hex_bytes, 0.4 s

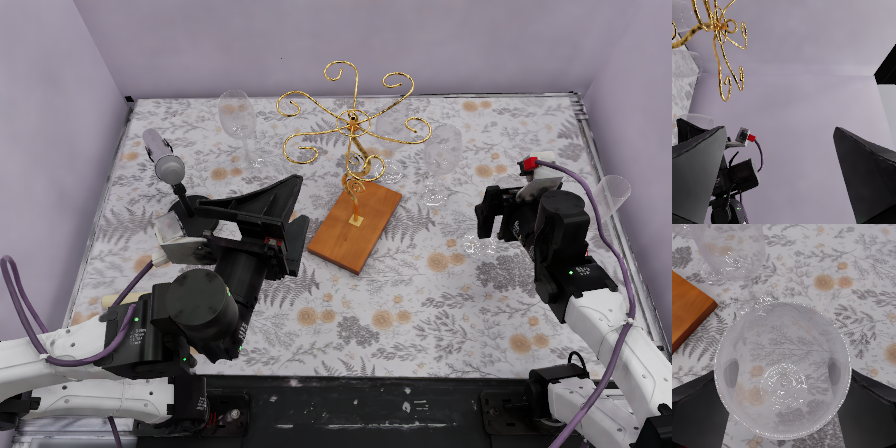R 276 762 495, -16 35 92, 99 5 15, 74. L -67 517 341, 22 -1 98, -2 -100 -1, 90. Camera 934, -2 86 52, 100 3 0

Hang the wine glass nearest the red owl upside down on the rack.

95E6B266F8D883DB5E524800800800800800800000
